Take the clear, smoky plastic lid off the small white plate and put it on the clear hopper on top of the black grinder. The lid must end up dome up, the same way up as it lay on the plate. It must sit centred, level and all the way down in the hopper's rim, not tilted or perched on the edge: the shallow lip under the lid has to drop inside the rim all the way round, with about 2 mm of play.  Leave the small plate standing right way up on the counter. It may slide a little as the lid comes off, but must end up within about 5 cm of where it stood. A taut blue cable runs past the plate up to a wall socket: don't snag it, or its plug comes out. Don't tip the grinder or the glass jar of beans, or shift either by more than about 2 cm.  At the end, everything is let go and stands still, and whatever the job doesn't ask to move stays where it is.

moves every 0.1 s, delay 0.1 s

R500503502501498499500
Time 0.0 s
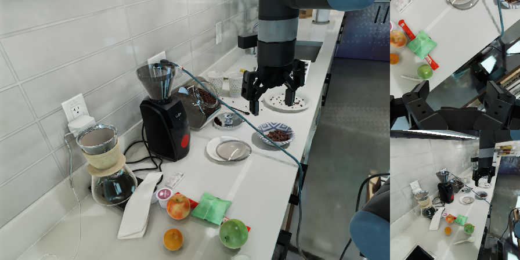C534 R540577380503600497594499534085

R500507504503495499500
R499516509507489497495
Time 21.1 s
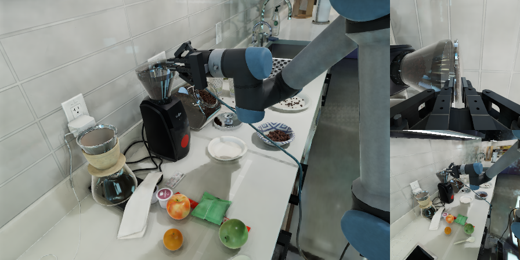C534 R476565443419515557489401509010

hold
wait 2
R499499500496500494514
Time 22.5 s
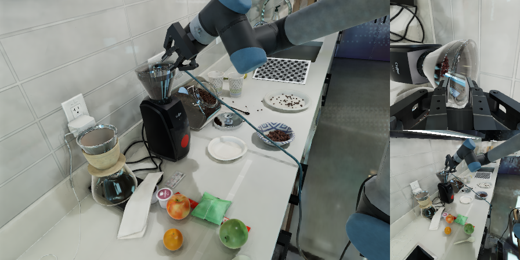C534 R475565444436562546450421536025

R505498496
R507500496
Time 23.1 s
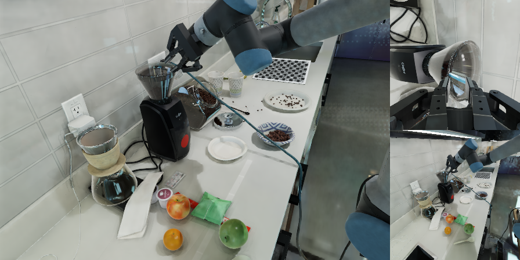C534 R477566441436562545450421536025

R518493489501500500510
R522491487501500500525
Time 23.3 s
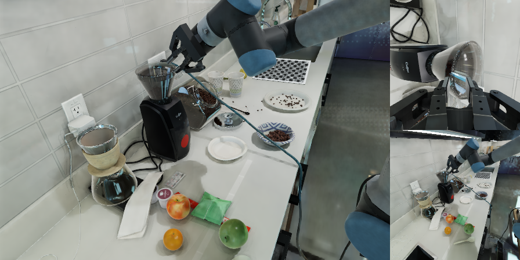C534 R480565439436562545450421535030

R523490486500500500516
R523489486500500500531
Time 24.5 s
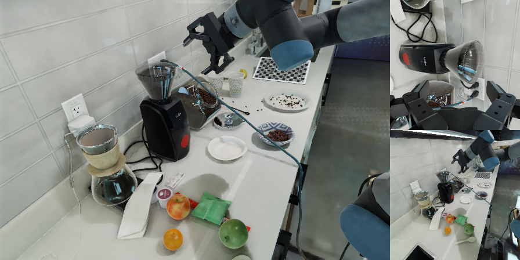C534 R495559429436561546450421536085

hold
hold
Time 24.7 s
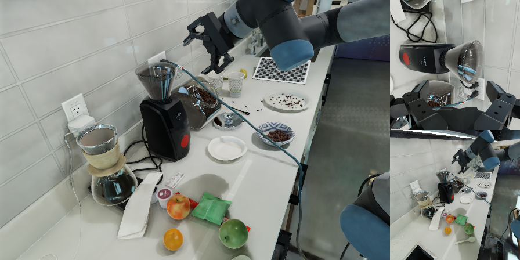C534 R495559429436561546450421536085

hold
hold
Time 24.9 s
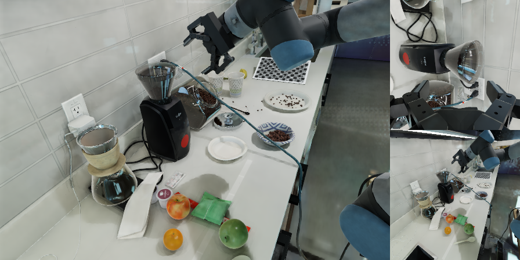C534 R495559429436561546450421536085

hold
hold
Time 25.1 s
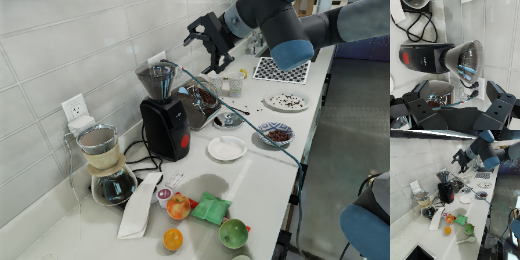C534 R495559429436561546450421536085

hold
hold
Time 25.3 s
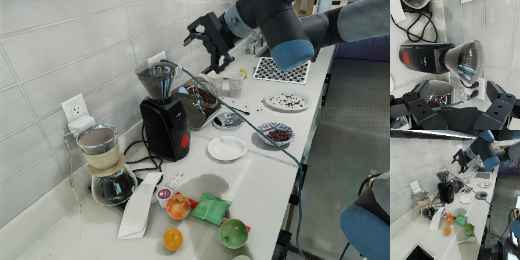C534 R495559429436561546450421536085

hold
hold
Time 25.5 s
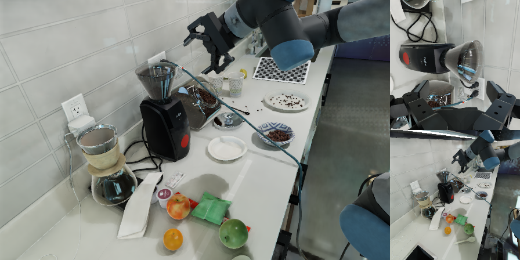C534 R495559429436561546450421536085

done
